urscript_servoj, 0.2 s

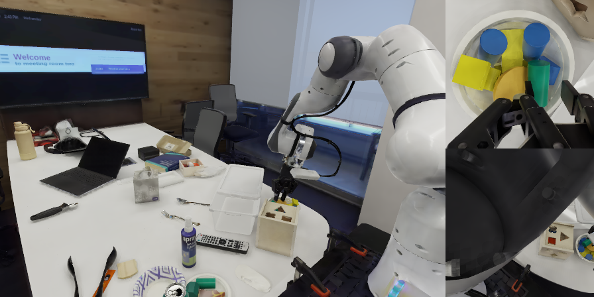R joints -29 47 -1 -110 30 153 -40, 525 -262 96, 9 22 -97, 29 93 23, 37. Camera -31 578 669, 71 -62 -33, -65 -76 3
servoj([-0.4999, 0.8133, -0.0088, -1.9251, 0.5264, 2.6640, -0.6936])
rq_move(148)

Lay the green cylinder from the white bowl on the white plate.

servoj([-0.4254, 0.8356, -0.0615, -1.9143, 0.4961, 2.6851, -0.6288])
